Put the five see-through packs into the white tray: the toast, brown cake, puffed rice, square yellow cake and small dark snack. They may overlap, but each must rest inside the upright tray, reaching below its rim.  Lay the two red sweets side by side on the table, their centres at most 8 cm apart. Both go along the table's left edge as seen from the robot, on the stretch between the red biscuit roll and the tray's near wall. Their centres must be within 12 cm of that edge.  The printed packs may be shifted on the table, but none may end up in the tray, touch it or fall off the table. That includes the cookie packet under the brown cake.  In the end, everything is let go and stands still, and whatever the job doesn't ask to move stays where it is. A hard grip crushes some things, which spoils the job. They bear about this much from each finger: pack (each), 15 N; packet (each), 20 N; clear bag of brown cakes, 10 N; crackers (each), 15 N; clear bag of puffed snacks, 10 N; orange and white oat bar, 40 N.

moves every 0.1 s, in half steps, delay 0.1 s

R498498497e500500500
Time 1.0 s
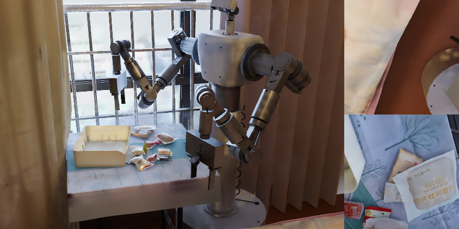C520 R428676758504600501518499598094e469656740 L527687571498600500443499582094e575667589

R493498490500498503500e500500500
R483492485499496508500e500502500
R473486478500494513500e498500501
R466480468499494516500e494500502
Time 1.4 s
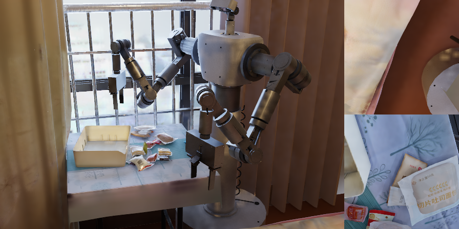C520 R426675756501600500517500598094e469656740 L527687571498600500443499582094e575667589

R461476459499492518500e492500503
R458470449499488521500e491500504
R458466439497488522500e489500506
R461464432497488522500e489500506
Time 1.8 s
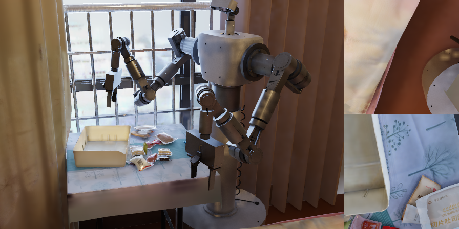C520 R416668746484599498511504599094e466656741 L527687571498600500443499582094e575667589

R465464424495484524500e488500507
R474464417495484524500e486502508
R484466409494482522500e484500509
R493470405493480518500e482498509
